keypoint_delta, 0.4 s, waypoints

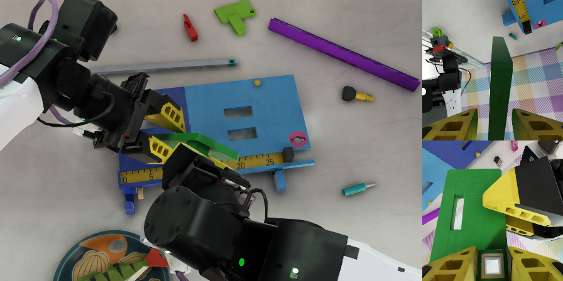R 2 600 243, -24 50 83, -78 -61 14, 22. L -25 639 283, 78 61 -17, 31 -13 94, 27. Camera 859, 4 91 41, 100 -4 0

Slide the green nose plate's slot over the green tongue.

R500500500483487503517513497 L504500494499500501501503510
